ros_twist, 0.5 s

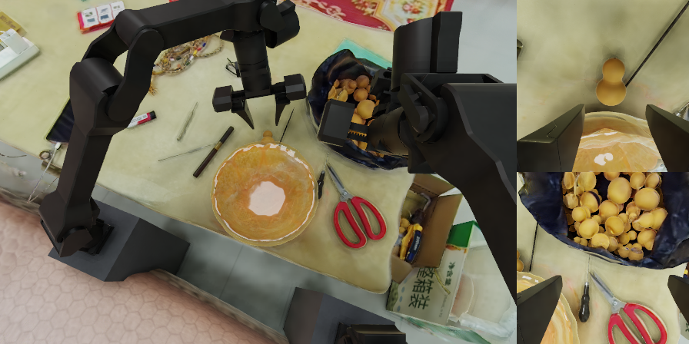R 325 -180 176, 46 5 -89, 9 -100 -1, 86. L 355 24 71, -28 -28 -92, 43 -89 14, 49. Camera 49 -85 568, 35 14 -92, 36 -93 -1

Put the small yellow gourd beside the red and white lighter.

right_twist: {linear: {x: 0.000, y: 0.000, z: -0.001}, angular: {x: 0.00, y: 0.00, z: 0.00}}
right_gripper: {position: 0.086}
left_twist: {linear: {x: -0.041, y: -0.034, z: -0.092}, angular: {x: 0.00, y: 0.00, z: 0.00}}
left_gripper: {position: 0.048}
